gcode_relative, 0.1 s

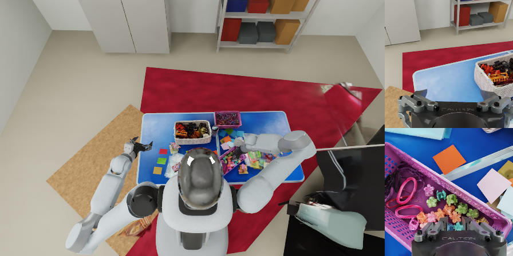R 374 -282 20, 0 26 -97, 94 -33 -9, 28. L 417 316 242, 77 -24 -59, -30 -95 -1, 101. Camera -117 35 1432, 46 -2 -89, 0 -100 2

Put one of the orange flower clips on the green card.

T1 G91 G1 X0.0 Y0.0 Z0.0 A0.0 B0.0 C0.0 S27.0
